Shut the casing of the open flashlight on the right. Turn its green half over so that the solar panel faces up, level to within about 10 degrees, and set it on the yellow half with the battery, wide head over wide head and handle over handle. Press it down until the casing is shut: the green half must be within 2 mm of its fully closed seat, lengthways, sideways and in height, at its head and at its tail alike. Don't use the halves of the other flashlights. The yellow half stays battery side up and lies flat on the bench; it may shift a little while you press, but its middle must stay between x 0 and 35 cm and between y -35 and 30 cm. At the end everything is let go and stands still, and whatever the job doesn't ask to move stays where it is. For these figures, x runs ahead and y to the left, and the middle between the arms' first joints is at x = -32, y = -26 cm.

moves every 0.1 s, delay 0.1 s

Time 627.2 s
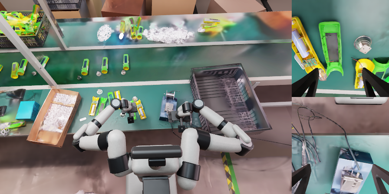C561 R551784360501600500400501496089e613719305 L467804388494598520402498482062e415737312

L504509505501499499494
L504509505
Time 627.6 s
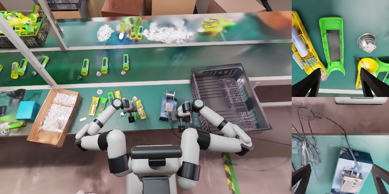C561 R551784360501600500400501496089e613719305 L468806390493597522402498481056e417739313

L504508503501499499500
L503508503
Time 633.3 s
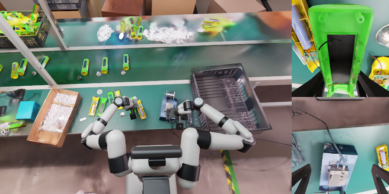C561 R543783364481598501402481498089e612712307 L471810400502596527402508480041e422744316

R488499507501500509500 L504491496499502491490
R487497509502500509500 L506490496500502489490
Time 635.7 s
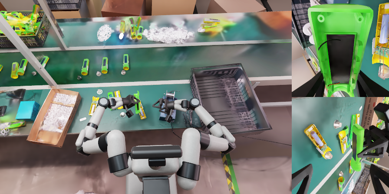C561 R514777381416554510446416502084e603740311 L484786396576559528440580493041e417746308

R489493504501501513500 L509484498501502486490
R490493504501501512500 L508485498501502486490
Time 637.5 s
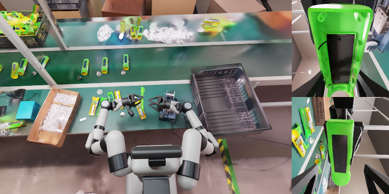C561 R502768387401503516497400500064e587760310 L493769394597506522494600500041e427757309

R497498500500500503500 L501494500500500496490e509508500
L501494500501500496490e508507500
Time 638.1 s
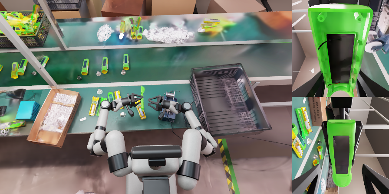C561 R501767387401501516499400500061e586761310 L494767394597502523498600501041e429759309

hold
hold
hold
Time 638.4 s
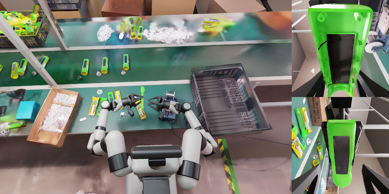C561 R501767387401501516499400500061e586761310 L494767394597501523498600501041e429759309

hold
R496499500501500501500
R492500500
R488500500501499501500
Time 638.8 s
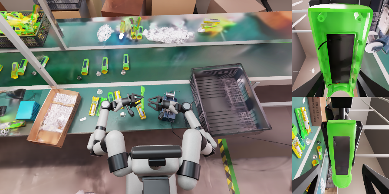C561 R500767387401500516500400500061e585761310 L494767394597501523499600501041e429759309

R486499501
R484500501500499502500
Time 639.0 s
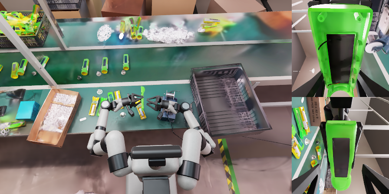C561 R498767387401499516501400499061e583762310 L494767394597501523499600501041e429759309

R489500501e488507502
R491499502e489506501
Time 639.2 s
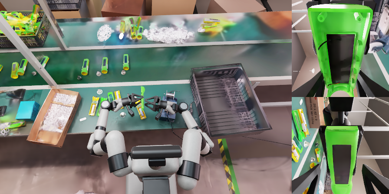C561 R495767387401498515502400499061e581763311 L494767394597501523499600501041e429759309

R490500501
R491502501
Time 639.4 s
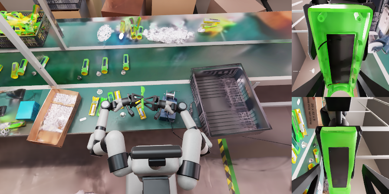C561 R493766388401497515503400499061e579764311 L494767394597501523499600501041e429759309

R493501501
R496502501500500499460
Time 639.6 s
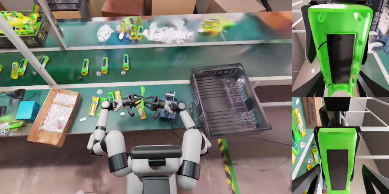C561 R492766388401496515503400498061e578765311 L494767394597501523499600501041e429759309

R497502501500500499460
R499501501500500500460
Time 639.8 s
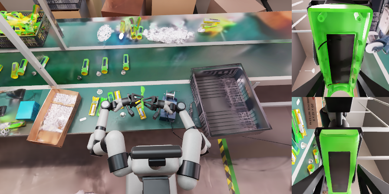C561 R492766388401497515503400498043e578765312 L494767394597501523499600501041e429759309

R499500501500500500461
R498501501500500500461
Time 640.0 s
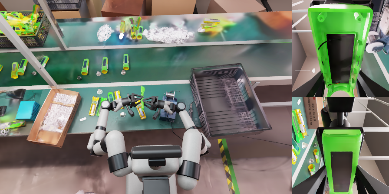C561 R492767388401497515502400498040e578765312 L494767394597500523499600501041e429759309

R499501501500500500461
L500500500500500500516
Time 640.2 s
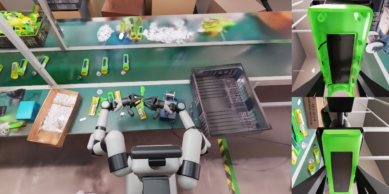C561 R491767388401497515502400499040e578765312 L494767394597501523499600501041e429759309

L500500500500500500516
L500500500500500500515
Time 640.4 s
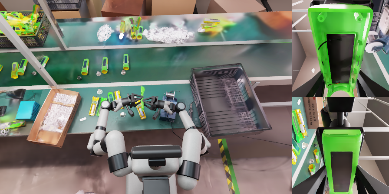C561 R491767388401498515502400499040e578765312 L494767394597501523499600501047e429759309

hold
hold
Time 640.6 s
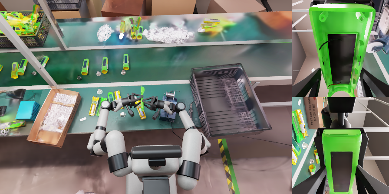C561 R491767388401498514502400499040e578765312 L494767394597501523499600501055e429759309

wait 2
L494500499500500500505
L488500498500500500505
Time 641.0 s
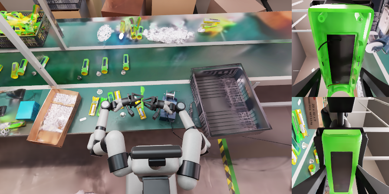C561 R491767388401498514502400499040e578765312 L494767394597501523499600501056e429759309

L484500498
L486500499
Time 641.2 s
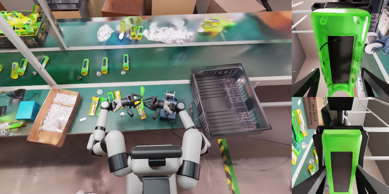C561 R491767388401497514502400499040e578765312 L492767393598501522499600501059e429759309

R500501500500500498490 L487501498
R500503500501500497490 L485500497
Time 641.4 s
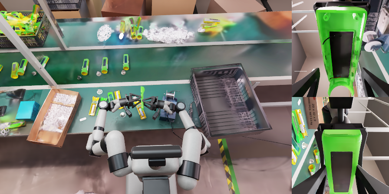C561 R491767388401497514502400498040e578765312 L490767393598501522499600501059e428759308

R499504500501500496490 L483500498
R499506501501499494490 L483500498499500500505
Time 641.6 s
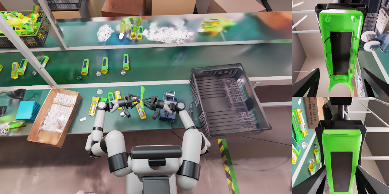C561 R491767388401498515501400498040e578765312 L487767392598501522499600501059e427758307

R499507501501499492490 L484501498499500500505
R500508501502499491490 L483500499e499501498
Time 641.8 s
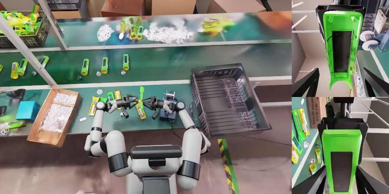C561 R490768388401502514498400497040e578764313 L485768391598501522499600500062e426758307

R501510500502499491490 L484498499e500502498
R500509500502499491490 L485501498500499501505
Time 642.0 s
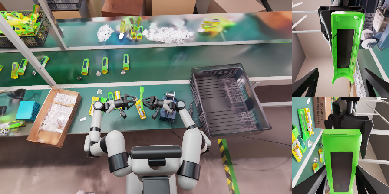C561 R490770389401508513491401495040e579763314 L480767391597502522498600501063e426758307

R500509500502499490490 L486502497500499501505
R500509500502498490490 L484502497
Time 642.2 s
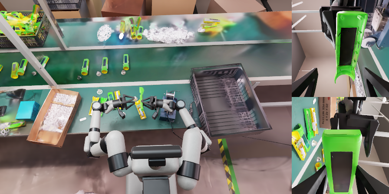C561 R490771389402513513486401494040e579762314 L479768390598502522498600501066e425758306

R500509501502498490490 L483501497
R501506501501499493490 L489502498
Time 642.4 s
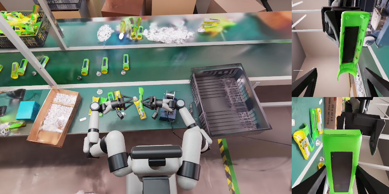C561 R490772389402518512481402492040e580761315 L476767390597502522498600501067e425758305

R501508500501499492490 L489505499499499504500
R500512499502499489490 L488508498499499505500
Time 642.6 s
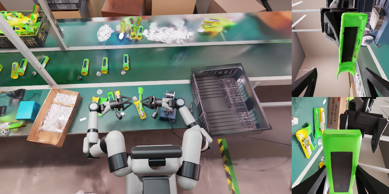C561 R490774389404524511475404491040e580760317 L474768389597503523497600500067e424757305

R500512500503498487490 L486510497500498506500
R501508501502499491490 L490507497500498505500
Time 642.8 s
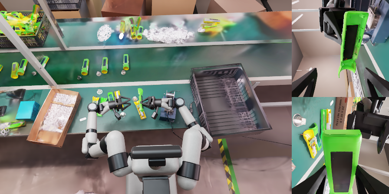C561 R489776389405530511469406490040e580759317 L472770389597506524494600500067e423757304

R501509502502499489490 L493509497499498506507
R501516501503498484490 L493512499500498508507
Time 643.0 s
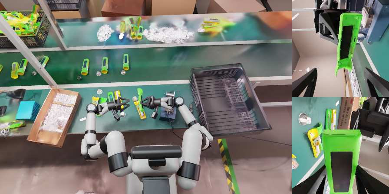C561 R489778389407536511463408488040e581758319 L470772388596510524490599499068e422757303

R501511501503498487490 L495509499500498506500
R502510503503499488490 L495510499500498507500
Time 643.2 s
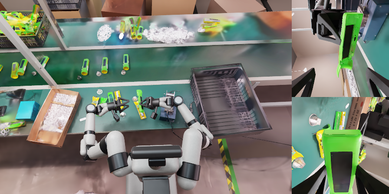C561 R489780389411544510455412485040e581757320 L469774387596514525486599499072e421757302

R502515503503498484490 L494512499499497508500
R501512502502499488490 L494509500500498506500
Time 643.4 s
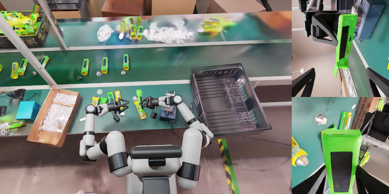C561 R489784389417555510445419482040e581755322 L468777387594521527479598498072e420756300

R502509503503499488490 L494509499500498506505
R502515502504498484490 L494511499500497509505e489491492
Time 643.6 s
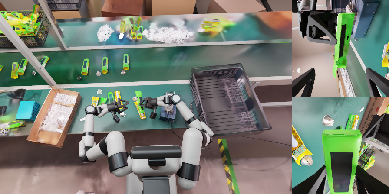C561 R489785390420559510441422480040e581753323 L468778387593523527477597497073e420756299

R501510502503499488490 L494510499499498507500e488490493
R501509504503499488490 L494510497499498506500
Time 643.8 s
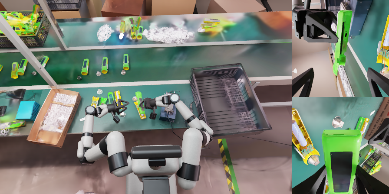C561 R489788390426566511433429477040e581752325 L467780386591529529471596497076e418755298

R500514503503498485490 L495511498500498508500
R499509502502498489490 L496510498499498506500
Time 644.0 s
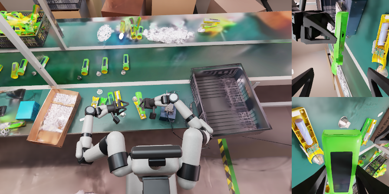C561 R489790391432573512427436475040e580751326 L466783386590533530467594495076e417754297

R500508503503499488490 L494509500500498506506
R501513503503499484490 L494511499500497508506
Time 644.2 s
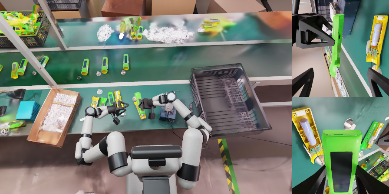C561 R489793391440579513421445473040e578749329 L466785385588537530463593494078e416754295

R499510501502498489490 L495509500500498507500e492492495
R499508504503498489490 L494510499500498507500e492492496
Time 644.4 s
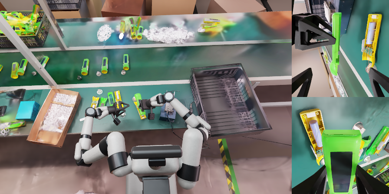C561 R489795391446583513418451471040e577748330 L465787385585541532459591493081e415753294

R502513504504498484490 L494511499500498508500
R499508501503498488490 L495508499500498506500
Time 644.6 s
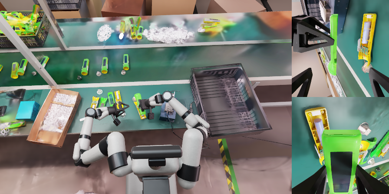C561 R489797392453587514414459469040e576747332 L464789385583545532455589493081e414752293

R498508502503498489490 L494511499499498507506
R502513504503499485490 L493512499500497509506
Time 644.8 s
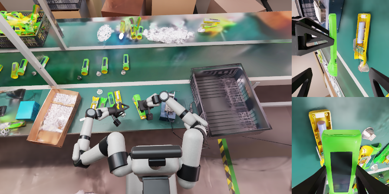C561 R488799392460590515412467467040e573746334 L464791384581548533452587491082e413751292

R500509502503499488490 L495508500500498506500
R498507501503498489490 L495507499499498505500
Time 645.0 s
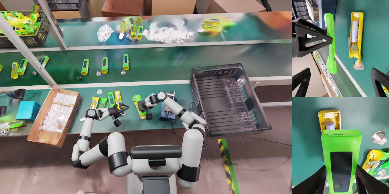C561 R489802392469594517409476465040e571745335 L463793384578552534447584491086e413751291

R502510504503498487490 L495507500500498506500
R500509503502498488490 L496507498500499504500
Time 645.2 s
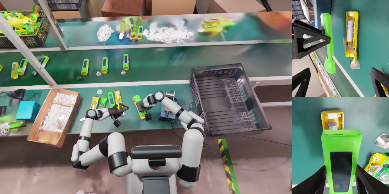C561 R489804393477595519408484464040e568744337 L462795384575556535444582489086e413751291

R499507502502499493490 L497504500500499503500
R500507501502499496490 L496502502
